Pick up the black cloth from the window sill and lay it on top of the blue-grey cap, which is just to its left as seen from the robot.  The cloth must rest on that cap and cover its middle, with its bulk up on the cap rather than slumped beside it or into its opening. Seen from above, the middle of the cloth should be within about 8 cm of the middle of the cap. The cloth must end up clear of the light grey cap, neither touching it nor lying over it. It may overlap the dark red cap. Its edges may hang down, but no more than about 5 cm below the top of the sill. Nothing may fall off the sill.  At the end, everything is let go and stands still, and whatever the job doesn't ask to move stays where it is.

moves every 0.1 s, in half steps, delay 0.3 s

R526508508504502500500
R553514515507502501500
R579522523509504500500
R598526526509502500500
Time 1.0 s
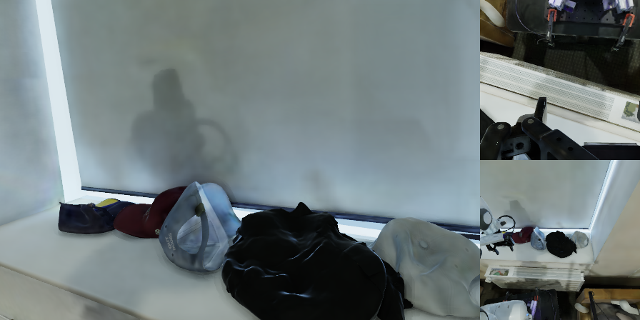C513 R408487343504595470402510520088e380412247

R603528528509502500500
R578522521506500499500
R579520523505498498500
R582518526505498498500
R593518530507498497500
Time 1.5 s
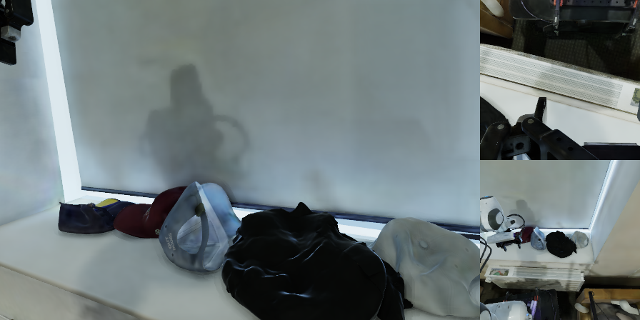C513 R421491347501597475403507524088e382412250

R580512525
R583512528505500498500
R588512530506500499500
R599514534506500499500
R583510528
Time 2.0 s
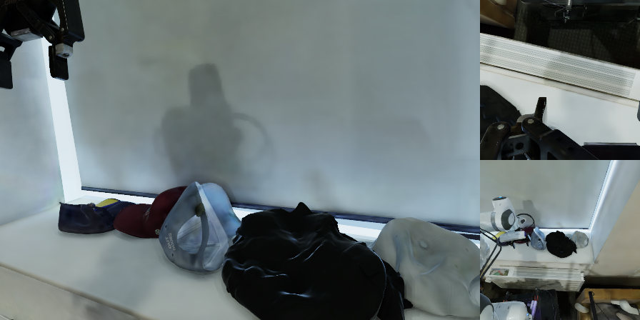C513 R434495350501598479403506525088e385411255

R586512529504498498500
R587514533505498498500
R597516535508500498500
R581512529
R584514530
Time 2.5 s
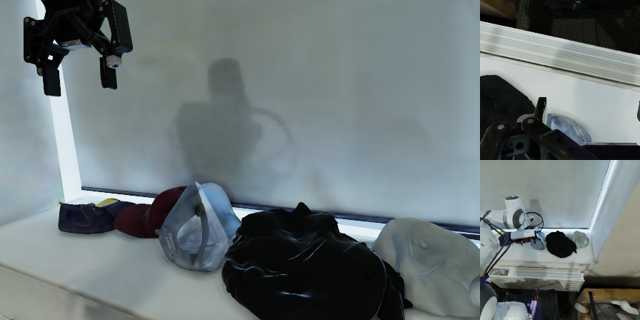C513 R447499354500599483404505527088e389411261

R586514533506500499500
R593516539507500501500
R577514533508500503500
R578516535508500503500
R583516537508500503500
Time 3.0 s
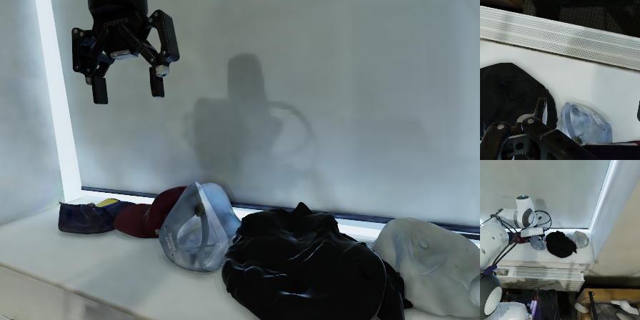C513 R462502358502599487404506528088e393411269

R592518542510500502500
R578514535508500503500
R580520536508500503500
R583522537508500503500
R593526541510502502500
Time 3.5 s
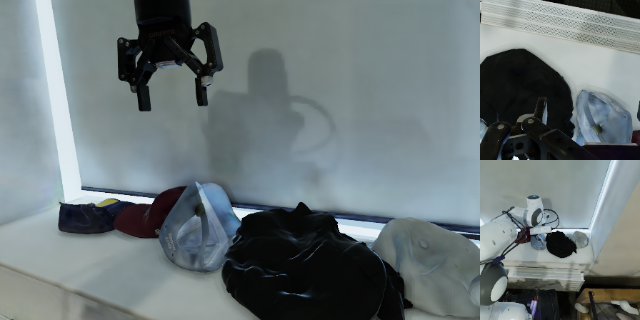C513 R476506362501600491404504529088e399413277

R578522535507500501500
R579526534507500501500
R583532537510500502500
R591536540510500502500
R577530533508500503500
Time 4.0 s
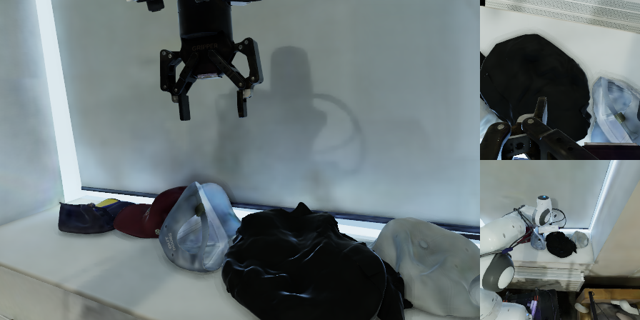C513 R489511366501600495405502531088e405416286

R577538533
R578544535
R580550536
R570542532
R559544528
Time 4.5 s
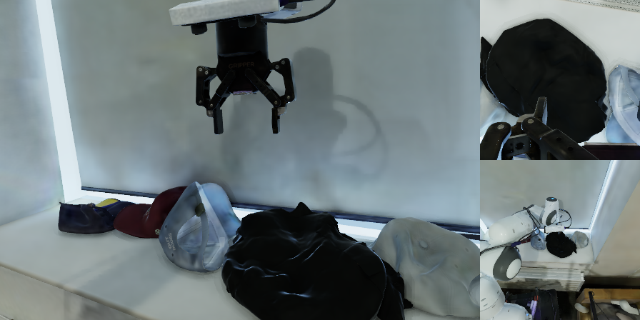C513 R501518369499600498405500532088e412422294

R547542527
R539538524
R534532522
R531526521
R526520519
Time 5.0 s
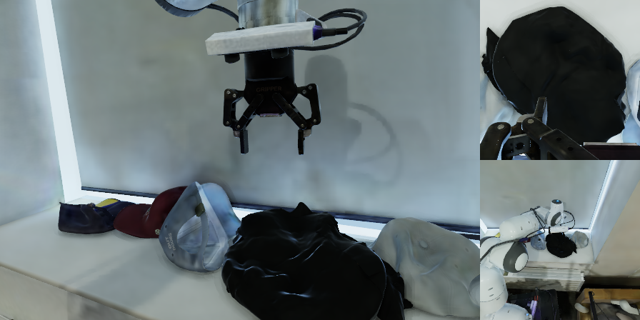C513 R510527372499600498405500532088e419428301

R524518518
R524516518
R521516517
R521516517
R518512516
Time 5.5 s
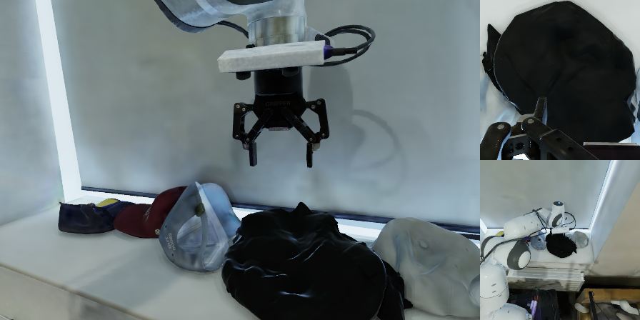C513 R513532373500600497405500532088e422431304

R516508517
R514504516
R513500514
R511500515
R510500513
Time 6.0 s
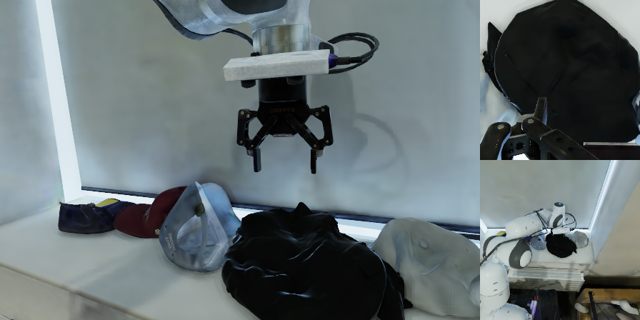C513 R515534374500600497405501532088e423433305

R509500511
R508502507
R504502505
hold
hold
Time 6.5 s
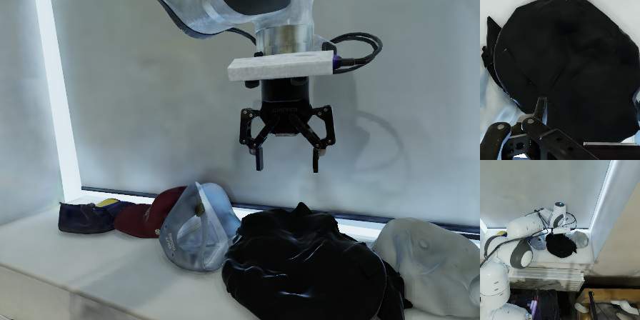C513 R516534375499600499405499531088e424434305

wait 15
R500522500
R502544504
R504574509
R506596513
R507596515
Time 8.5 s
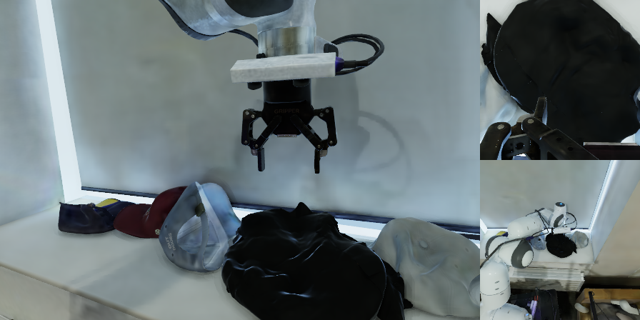C513 R516535376499600499405499531088e425435306

R508600512501500497500
R508598512
R507588510
R505586506
R504580505
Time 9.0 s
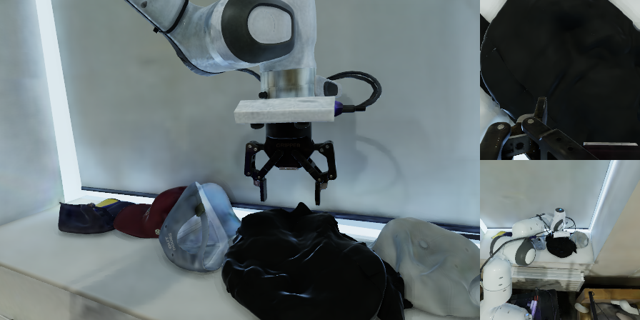C513 R517550377500600499405500531088e428440310

R504572505
R504562505
R502544505
R502536505
R503530507
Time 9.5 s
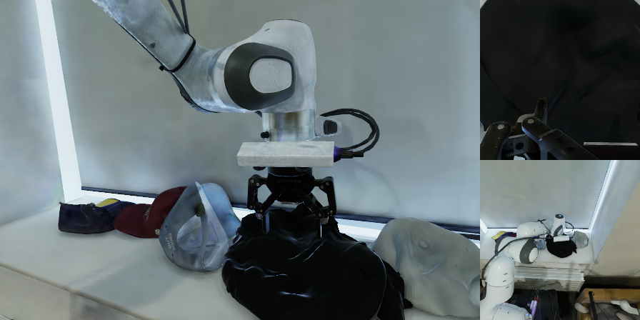C513 R517565378500600498405501532088e431446313

R505530506
R505530506
R505530506
R505530506
R505530506
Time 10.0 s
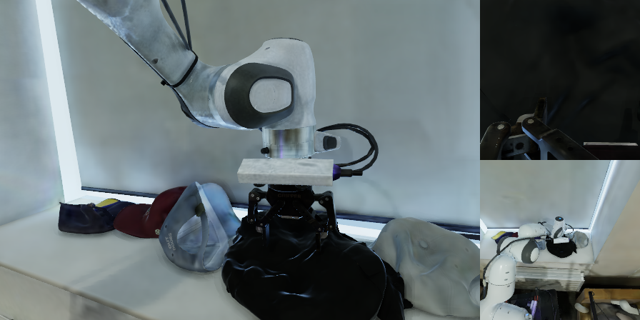C513 R517570378500600498405501532088e432449315

R505524506
R505518506
R505516506
R505514506
R505512506
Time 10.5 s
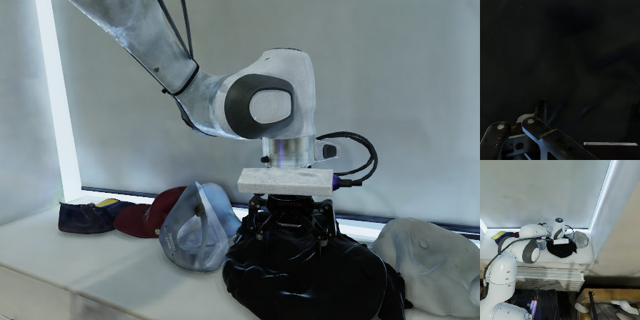C513 R517573378500600499405501532088e433451315

R506510504
R504506505
R503504503
hold
hold
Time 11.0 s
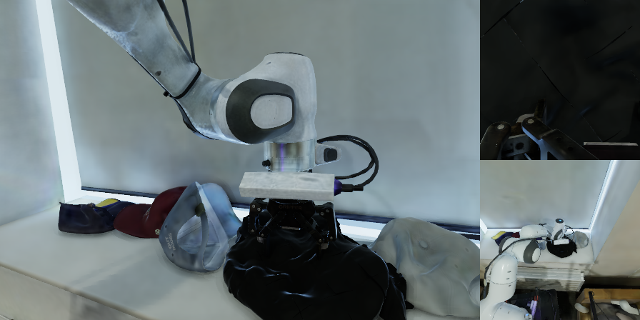C513 R517575378500600500405500532088e433452315

hold
R498496501
R498496501
R498496501
R499496498
R499496498
R497496499
R497496499
R497498499
R497498499
R497498499
R497498499
R497498499
R497498499
R497498499
R497498499
R497498499500500500460
R497498499500500500460
R497498497500500500460
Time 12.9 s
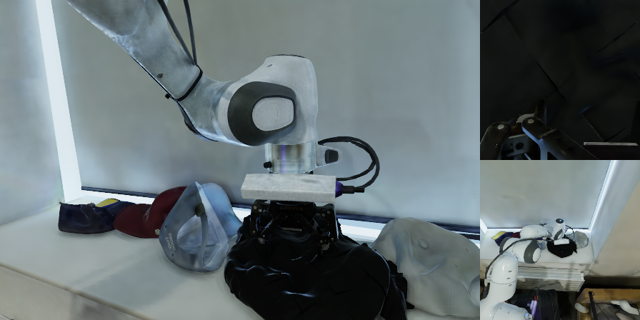C513 R518576379500600500405500531088e434453316

R497500497500500500460
R498502495498500501460
R499502494498500501460
R499502494498500501460
R499502494498500501460
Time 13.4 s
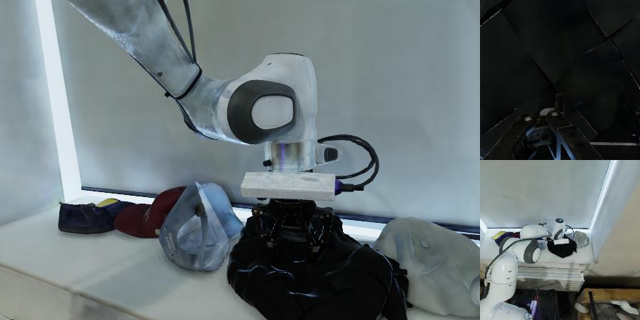C513 R518575379500600500405500531052e434452315

R499502494500500500460
R500500496500500500460
R500500496500500500460
hold
hold
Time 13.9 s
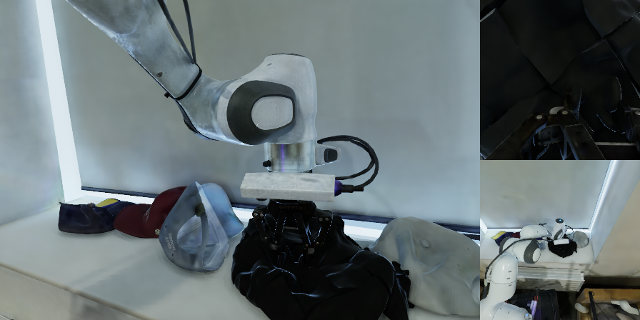C513 R518575379500600500405500531041e434452315

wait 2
R500470500
R500440500
R500394500
R498358501
R496336500
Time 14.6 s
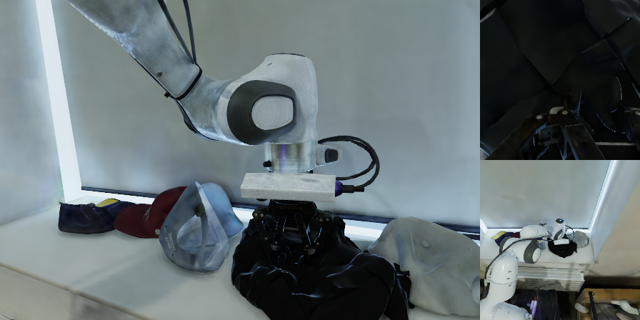C513 R518575378500600500405500532041e433451315

R495330498
R494332496
R495336498495498498490
R494338505494500496490
R495338513494500496490
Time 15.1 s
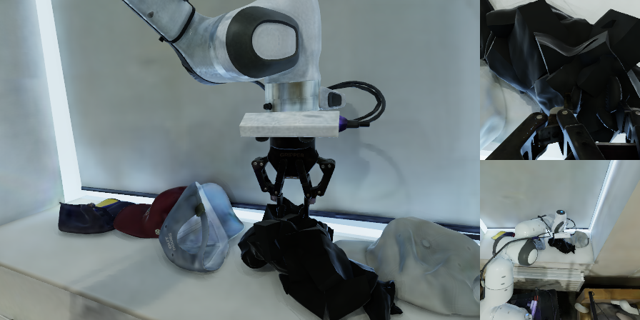C513 R518549379499600502405498531041e429441309

R488340523493502494490
R485342529493504494490
R476346539493504494490
R471348546493504494490
R484394538493504494490
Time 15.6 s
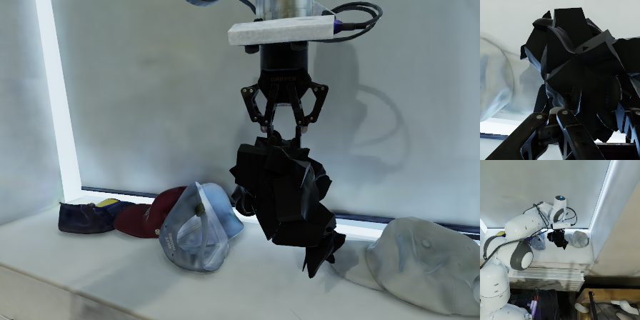C513 R515519379498600502404497529041e424432303

R498440525495504494490
R511478515495506494490
R515496509493506494490
R515498509493506494490
R517496508493506494490
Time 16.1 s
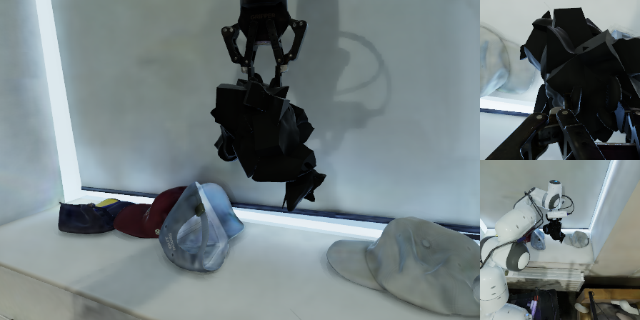C513 R508498384497600503404497529041e420429302

R514494511495504494490
R510492513498502495490
R507492510
R502494505
hold
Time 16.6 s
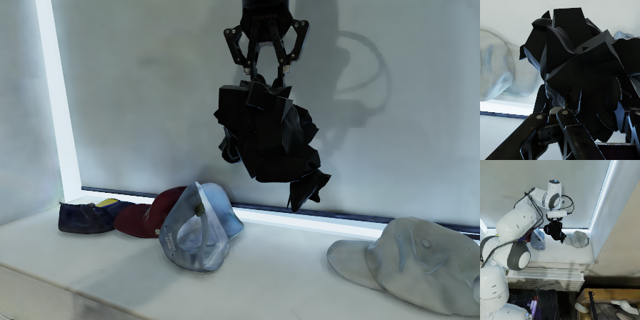C513 R510498384499600500405499531041e421430303

hold
hold
hold
hold
hold
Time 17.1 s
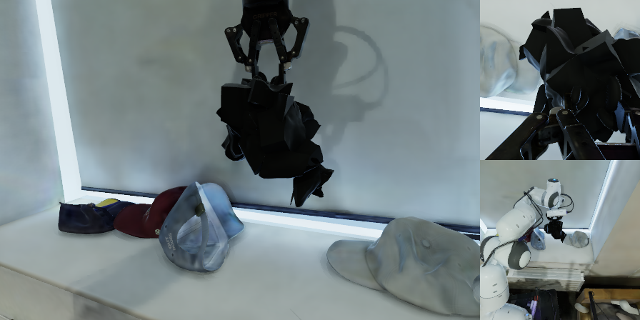C513 R511497385500600500405500531041e421431304

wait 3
R477502517
R457500535
R436500551
R423500562
R419500563
R442498542
R445498538
R444496541
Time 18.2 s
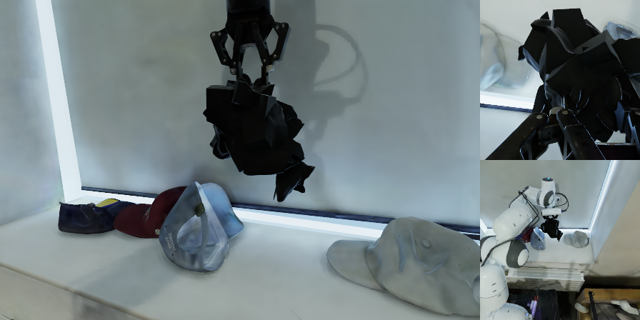C513 R502497393500600500405500530041e419431306

R435496550
R448496539
R445496543
R443496548
R435498556
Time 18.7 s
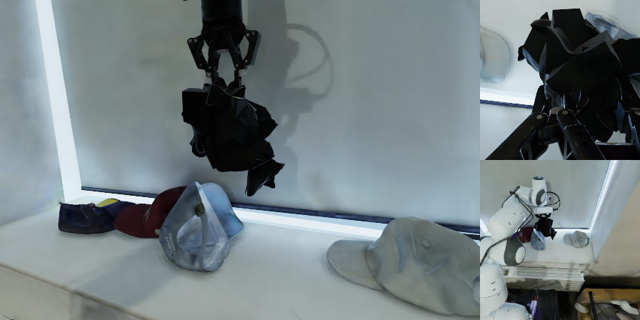C513 R491498403500600499405500530041e415431308

R452498544
R453512546
R454526549
R449538556
R464532547
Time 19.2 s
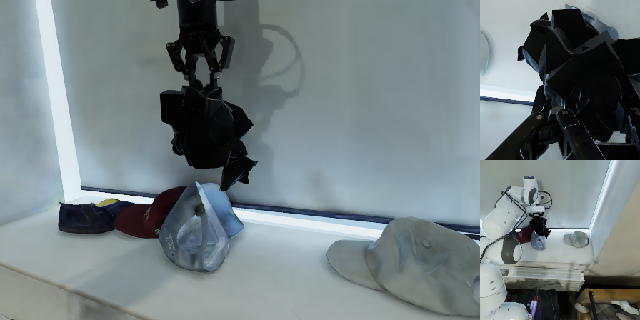C513 R479498411500600499405500530041e412432311

R474548545
R483562539
R484578536
R487562526
R490570516
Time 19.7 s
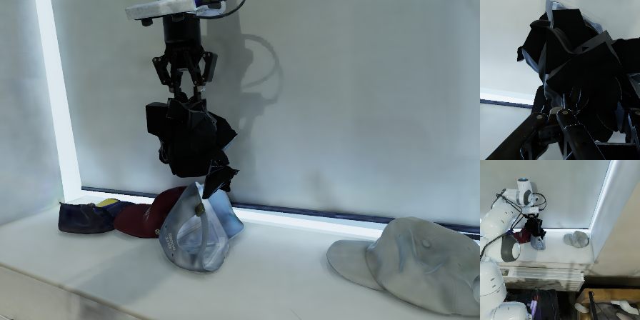C513 R470504418499600498405500530041e410434314

R493574510
R494582507
R495568504
R495564504
R495556504
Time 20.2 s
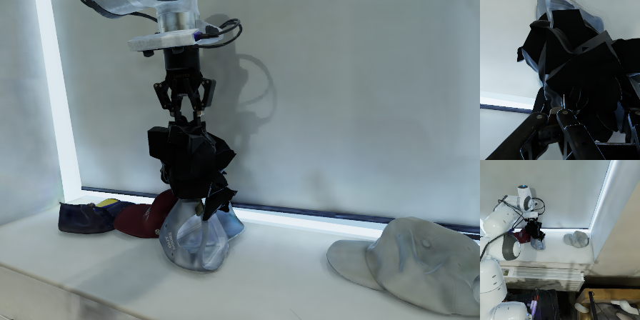C513 R468518421500600498405500530041e410437317

R495550504
R495536502
R495532502
R493528503
R493528503
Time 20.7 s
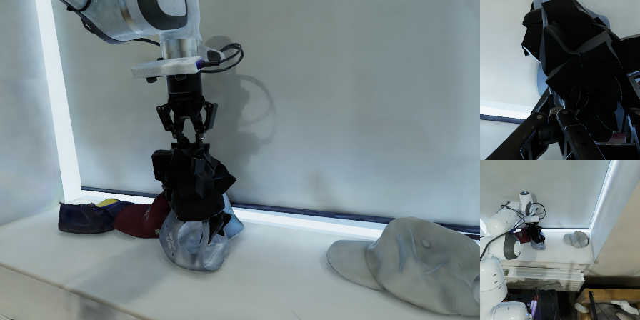C513 R468529422500600498405501530041e411438319

R495530502
R495530502
R495530502
R495530502
R495528502
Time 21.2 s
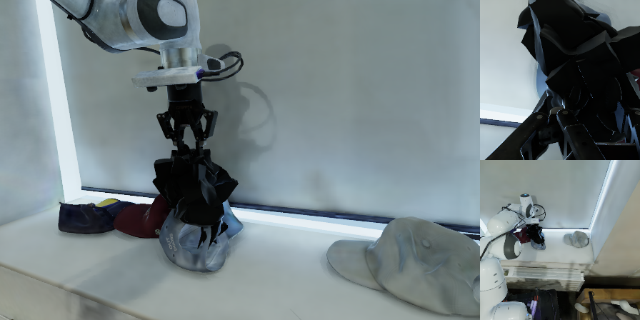C513 R468533422500600498405501530041e411439319

R495524502
R495520504
R494516505
R494514505
R495512502
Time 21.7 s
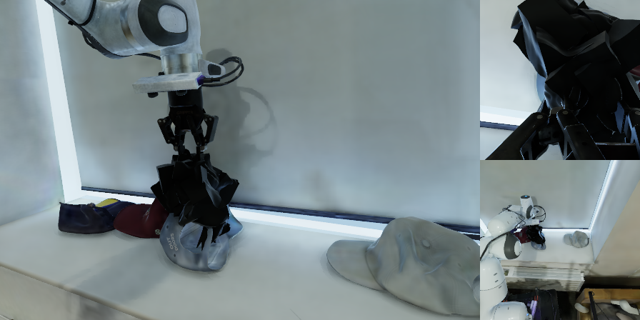C513 R468535421500600498405501530041e411440320

R494510501
R497506497
R498504496
R500502496
R500500496
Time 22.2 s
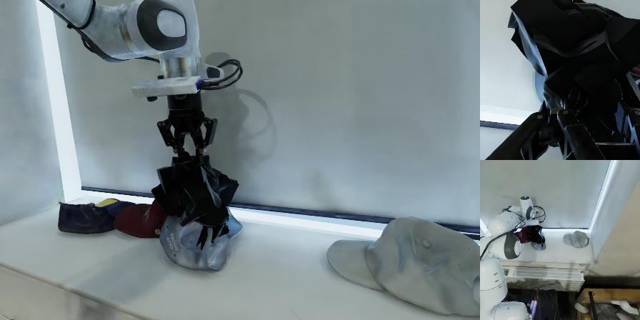C513 R468537422501600500405501531040e411440320

hold
hold
hold
hold
hold
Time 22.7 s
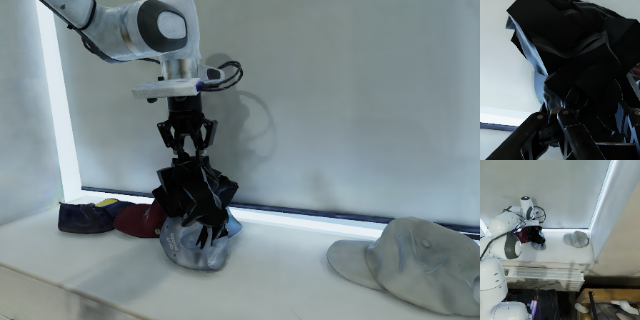C513 R468537422500600500405500531040e411440320

hold
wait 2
R500498500500500500540
R500498500500500500540
R500498500500500500540
R501498502500500500539
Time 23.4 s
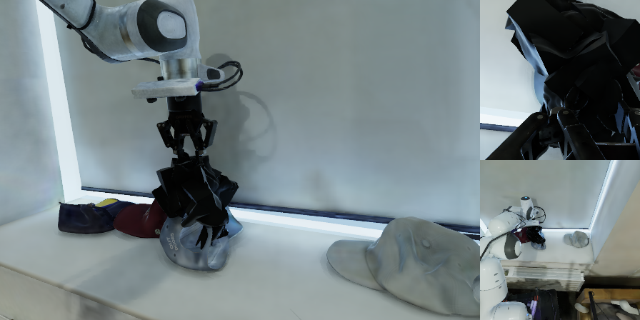C513 R468537422500600500405500531040e411439319

R502494504500500500530
R502494504500500500522
R502494504500500500513
R502496504
R502496504
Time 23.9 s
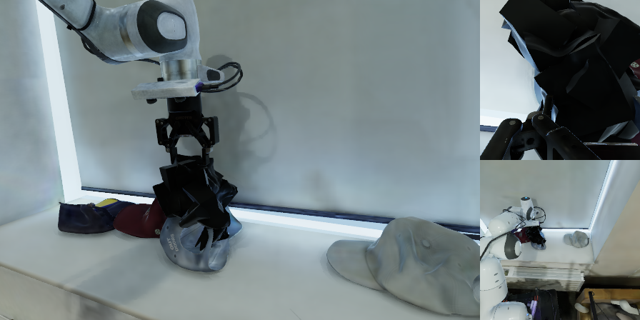C513 R468538421500600499405500531080e411439319

hold
hold
hold
hold
hold
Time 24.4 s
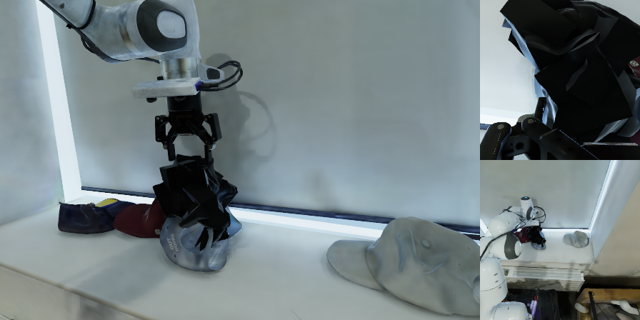C513 R468537422500600500405500531088e411439319

hold
R500478500
R500450500
R499410494
R498380486
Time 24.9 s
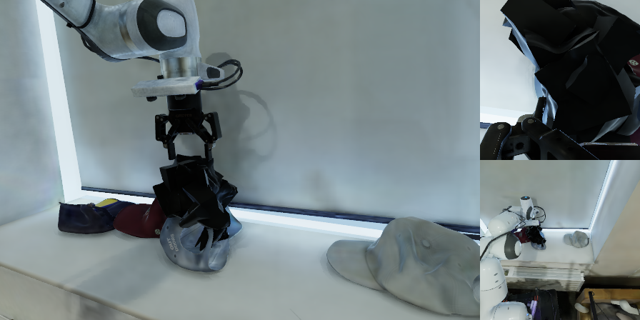C513 R468537422500600500405500531088e411439319

R493362466
R490358450
R494402452
R497448464
R500488476
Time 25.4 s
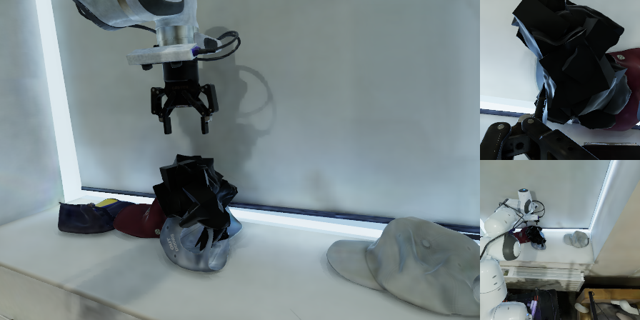C513 R467519421499600500405499531088e410436316

R501512482
R501516484
R501510488
R502500495
R502494499
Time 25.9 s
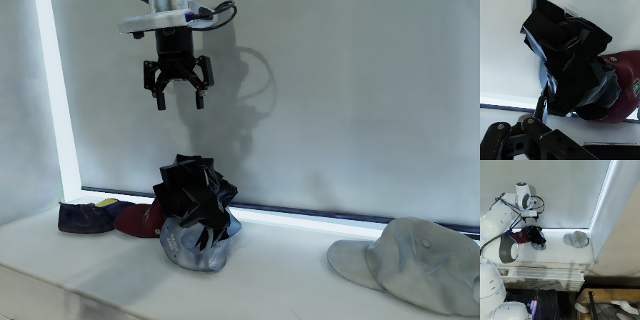C513 R466509417499600499405499531088e409431311

R501492502
R498494501
hold
hold
hold
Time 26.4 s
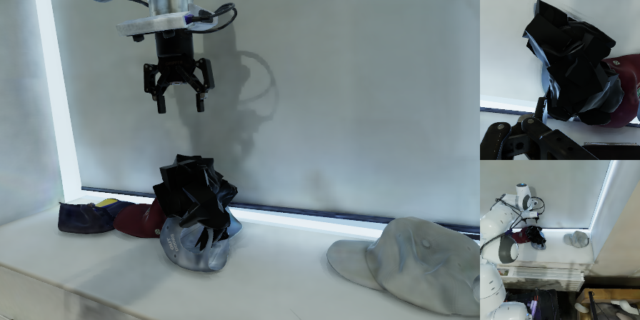C513 R466510416500600499405500531088e408430311

hold
hold
hold
hold
hold
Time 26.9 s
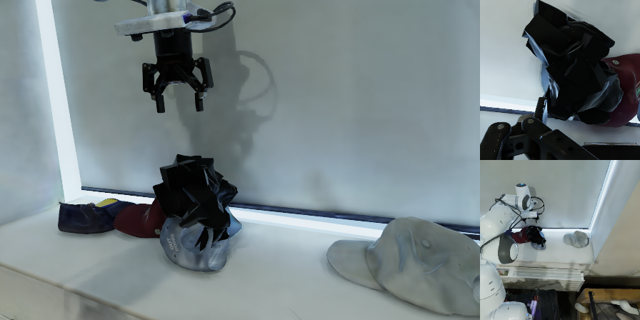C513 R466510416500600499405500531088e408430310

hold
hold
hold
hold
hold
